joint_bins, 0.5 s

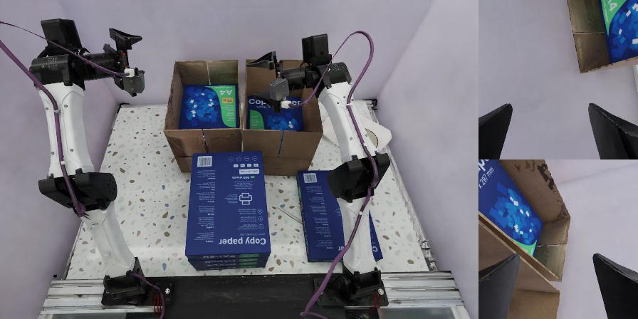R joints 13 136 153 -55 -71 -106, 513 -28 337, 3 98 -20, 37 18 91, 86. L joints 10 124 154 -64 55 111, 537 278 406, 60 -72 -33, -34 15 -93, 87. Camera -80 -1 851, 54 1 -84, 0 -100 -2

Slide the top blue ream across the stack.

128 130 131 126 128 128 254 128 127 117 111 135 116 254
